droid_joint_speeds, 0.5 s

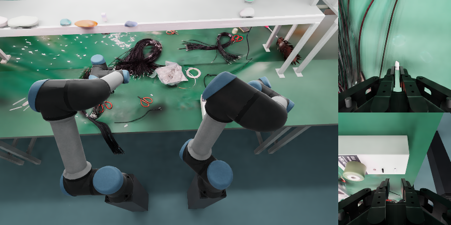R joints -227 -78 114 -91 -60 35, 434 -344 129, 3 71 -70, -100 4 0, 22. L joints -181 -57 94 -127 -90 -8, 647 367 52, 0 1 -100, 11 -99 -1, 7. Camera -182 -23 1049, 53 -1 -85, -4 -100 -1

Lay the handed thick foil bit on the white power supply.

[0.00, 0.00, 0.00, 0.00, 0.00, 0.00, 0.74, 0.00, -0.04, -0.02, 0.07, 0.00, 0.00, 1.00]
